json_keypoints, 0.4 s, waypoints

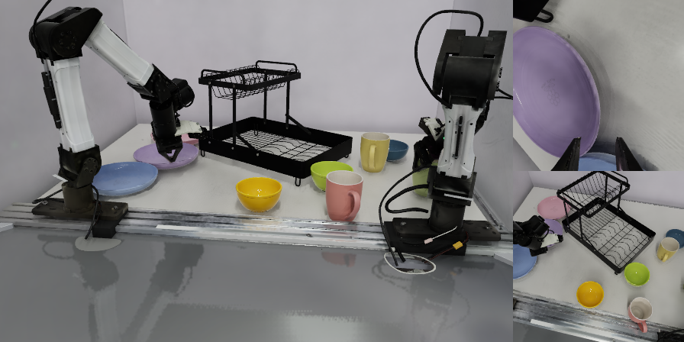R 239 -424 78, 56 19 -81, -33 94 -1, 81. L 292 275 63, 46 8 -88, -78 -44 -44, 33. Camera -853 -112 498, 92 11 -38, 12 -99 0
{"right": {"points": [172.1, -447.2, 174.9, 255.6, -471.8, 78.1, 222.1, -376.6, 77.6]}, "left": {"points": [237.1, 265.0, 168.9, 271.4, 262.8, 50.9, 313.1, 286.3, 74.7]}}

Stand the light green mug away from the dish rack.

{"right": {"points": [171.2, -446.9, 173.1, 246.5, -450.6, 75.1, 226.3, -394.5, 75.6]}, "left": {"points": [237.0, 265.0, 168.9, 271.2, 262.8, 50.8, 313.1, 286.4, 74.7]}}
